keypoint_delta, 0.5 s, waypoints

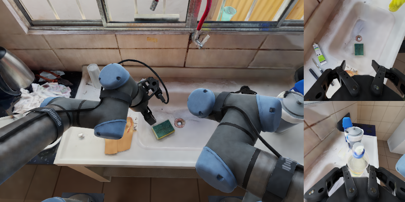R 350 560 279, 74 65 18, 24 0 -97, 54. L -10 624 336, 31 94 15, 45 0 -89, 87. Camera 846, 0 85 53, 100 0 0

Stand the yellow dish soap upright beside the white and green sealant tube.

R389498582448499537458499634 L315411473502500496498500504
